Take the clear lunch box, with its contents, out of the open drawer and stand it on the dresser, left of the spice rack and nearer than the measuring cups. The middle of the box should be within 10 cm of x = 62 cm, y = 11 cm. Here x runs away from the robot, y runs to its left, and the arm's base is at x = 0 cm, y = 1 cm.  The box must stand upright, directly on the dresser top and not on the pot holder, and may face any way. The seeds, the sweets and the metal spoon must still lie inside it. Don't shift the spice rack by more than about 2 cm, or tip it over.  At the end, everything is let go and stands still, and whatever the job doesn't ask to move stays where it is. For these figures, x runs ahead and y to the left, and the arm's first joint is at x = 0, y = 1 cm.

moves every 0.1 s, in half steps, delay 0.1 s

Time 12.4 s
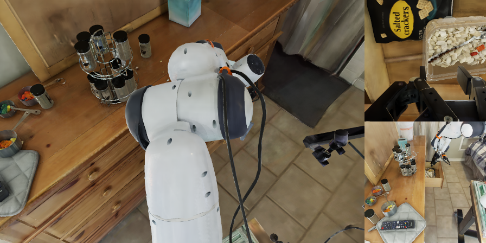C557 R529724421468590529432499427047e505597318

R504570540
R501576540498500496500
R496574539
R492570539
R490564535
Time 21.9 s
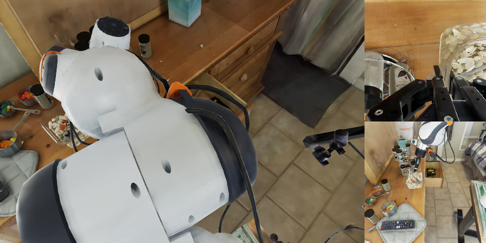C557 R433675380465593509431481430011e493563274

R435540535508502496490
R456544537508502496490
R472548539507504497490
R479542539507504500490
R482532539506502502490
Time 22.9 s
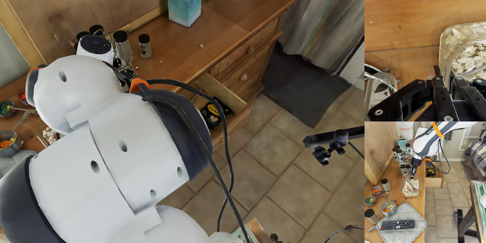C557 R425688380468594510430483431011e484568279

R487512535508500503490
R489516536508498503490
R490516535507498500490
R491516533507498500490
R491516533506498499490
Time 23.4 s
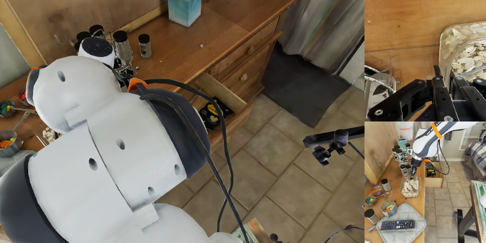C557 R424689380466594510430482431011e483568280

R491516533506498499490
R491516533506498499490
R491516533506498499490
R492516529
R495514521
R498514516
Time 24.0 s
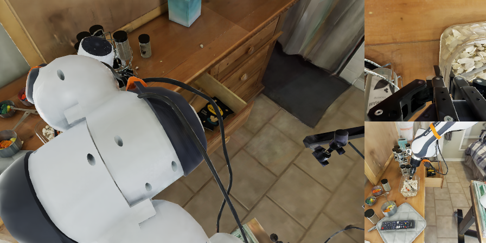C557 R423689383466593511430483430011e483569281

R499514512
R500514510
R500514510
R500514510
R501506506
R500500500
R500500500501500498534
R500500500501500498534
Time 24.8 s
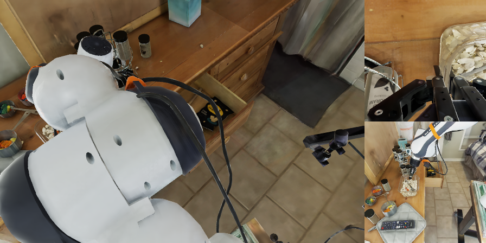C557 R423689383466593512430483430012e482569281

R500500500501500498532
R500498500503500500523
R500496500503500500514
R500496500503500500505
hold
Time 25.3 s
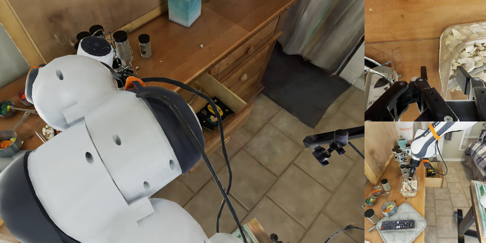C557 R423689383466593512430484430045e482569281

hold
R504498498
R502498497
R502498497
R502498497
R502498497
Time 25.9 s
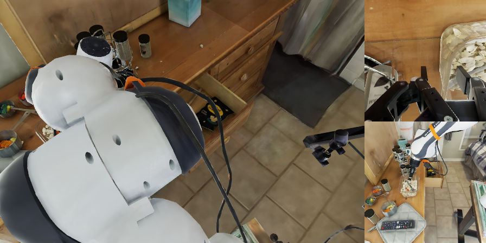C557 R423689383466593513430484430045e482569281

R505488496
R506478495
R516452492
R525430489
R538398481
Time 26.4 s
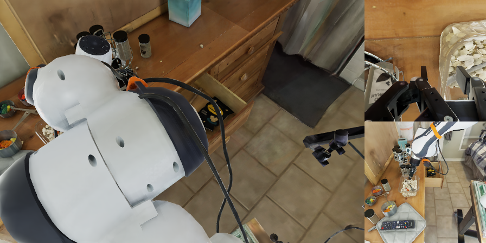C557 R423687384467593514431486429045e484568280

R547376472
R549372466493502503500
R547376465493502503500
R533414472493500503500
R520454475494500501500
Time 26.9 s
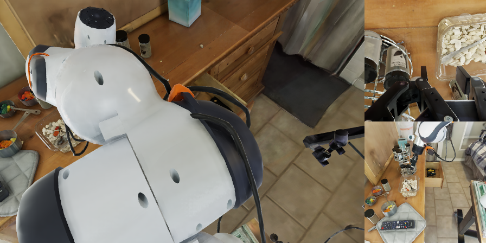C557 R431666382467593515430486430045e495562271

R510488480493500500500
R505506486494500498500
R503508490494500498500
R500504493494500498500
R501502496
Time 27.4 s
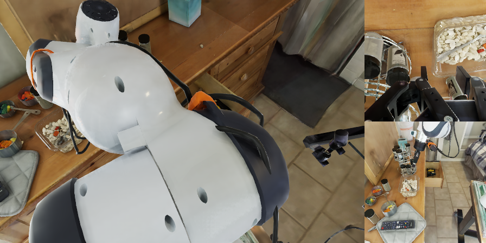C557 R433662380466593514430485430045e499560268

hold
R499496504
R498496506
R498496506
R496498505
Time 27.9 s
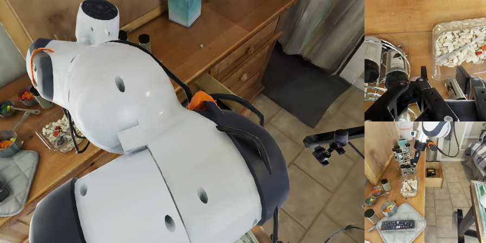C557 R433662379466593512430484430045e499560268

R498500503
R498502503
R500504503
R500504503
hold
hold
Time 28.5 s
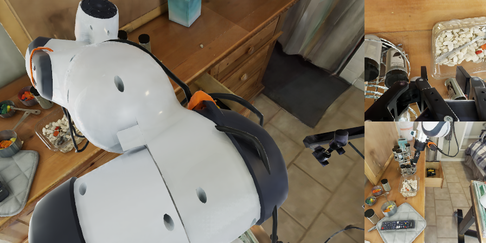C557 R433662379467593512430484430045e499561268

hold
hold
hold
hold
hold
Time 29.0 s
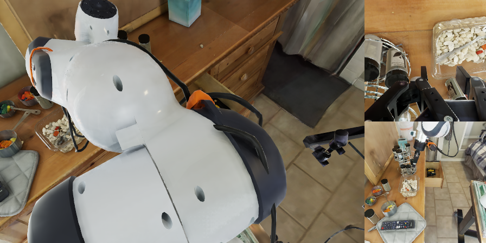C557 R433662379467594512430484430045e498561268

hold
hold
hold
hold
hold
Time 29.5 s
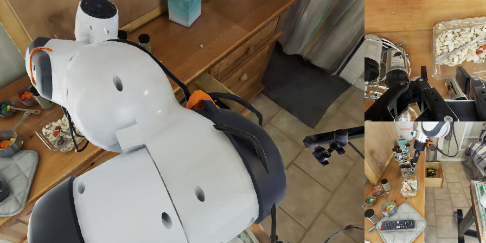C557 R433662379467594512430484430045e498561268

hold
hold
hold
hold
hold
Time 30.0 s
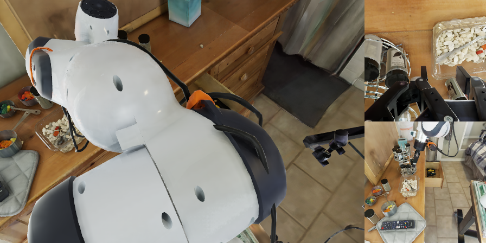C557 R433662379467594512430484430045e498561268

done
